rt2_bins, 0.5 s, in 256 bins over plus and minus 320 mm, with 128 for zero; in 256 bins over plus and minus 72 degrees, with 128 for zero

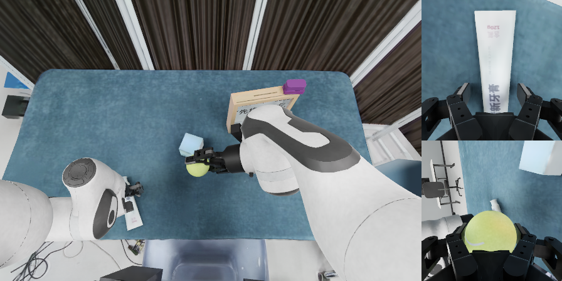R 411 47 198, -6 85 -53, -3 -53 -85, 63. L 321 287 26, 0 1 -100, -43 90 1, 66. Camera 222 -7 835, 39 3 -92, 10 -99 1

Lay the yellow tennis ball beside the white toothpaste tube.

0 127 130 128 129 127 130 184 133 117 158 118 134 139 0
